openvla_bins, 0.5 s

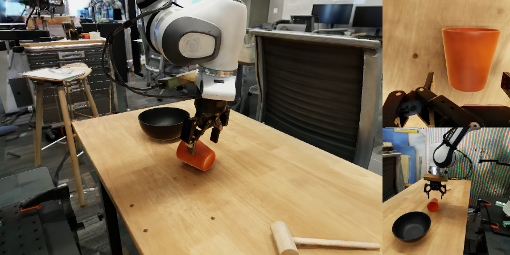R 28 51 671, -13 86 50, 68 -29 67, 83. Camera 380, 0 -92 -40

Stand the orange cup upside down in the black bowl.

136 142 127 177 107 178 255
